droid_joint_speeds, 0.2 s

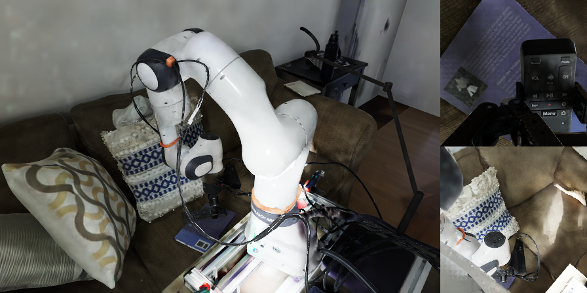R joints 12 54 -11 -134 99 168 -146, 83 307 243, -5 -10 -99, -62 -77 11, 46. Camera -522 -296 1158, 60 56 -57, 69 -73 0

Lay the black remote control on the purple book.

[0.08, 0.20, -0.06, 0.14, 0.12, -0.09, -0.06, 0.93]
